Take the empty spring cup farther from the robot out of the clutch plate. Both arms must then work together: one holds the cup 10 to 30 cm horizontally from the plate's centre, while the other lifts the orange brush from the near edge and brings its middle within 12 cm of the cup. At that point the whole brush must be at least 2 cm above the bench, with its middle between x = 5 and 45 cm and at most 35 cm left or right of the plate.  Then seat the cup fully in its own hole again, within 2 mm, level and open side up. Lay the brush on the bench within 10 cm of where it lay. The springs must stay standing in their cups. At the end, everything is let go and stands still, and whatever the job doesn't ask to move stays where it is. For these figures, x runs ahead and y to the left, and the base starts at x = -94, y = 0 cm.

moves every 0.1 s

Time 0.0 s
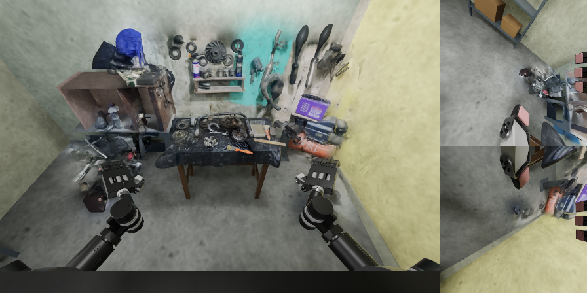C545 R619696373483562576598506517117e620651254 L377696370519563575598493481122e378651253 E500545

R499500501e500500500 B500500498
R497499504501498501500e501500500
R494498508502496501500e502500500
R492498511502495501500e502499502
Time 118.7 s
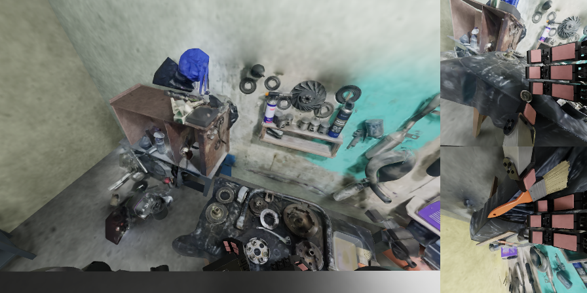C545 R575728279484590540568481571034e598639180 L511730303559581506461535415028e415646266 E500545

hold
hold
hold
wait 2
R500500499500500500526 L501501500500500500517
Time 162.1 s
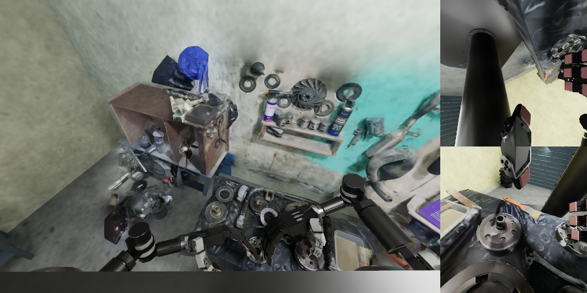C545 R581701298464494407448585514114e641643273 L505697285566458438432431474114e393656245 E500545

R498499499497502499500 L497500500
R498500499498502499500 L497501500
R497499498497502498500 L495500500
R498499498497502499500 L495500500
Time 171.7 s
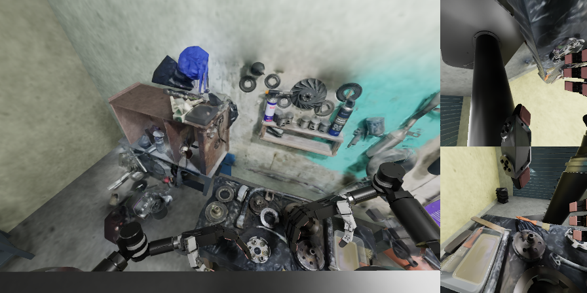C545 R602681302452480415455589504114e655637273 L499696286566458438432431474114e387657244 E500545

hold
hold
hold
hold
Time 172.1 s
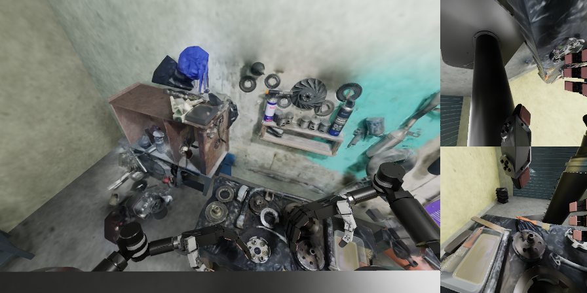C545 R602681303452480415455589504114e655637273 L499696286566458438432431474114e387657244 E500545

hold
hold
hold
hold
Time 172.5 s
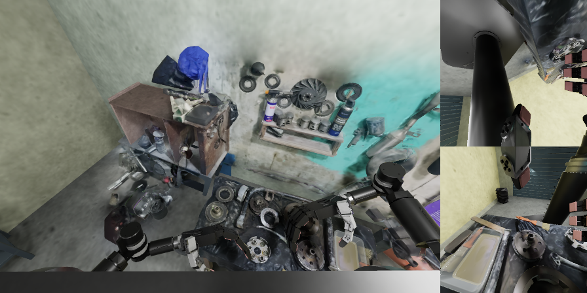C545 R602681303452480415455589504114e655637273 L499696286566458438432431474114e387657244 E500545

hold
hold
hold
hold
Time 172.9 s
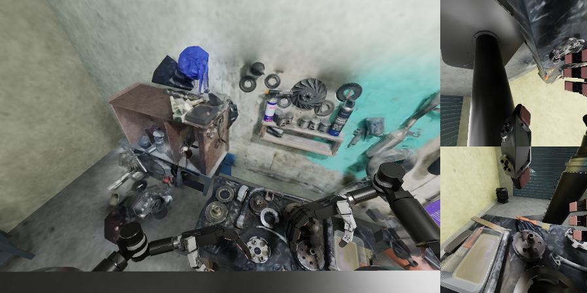C545 R602681303452480415455589504114e655637273 L499696286566458438432431474114e387657244 E500545

done
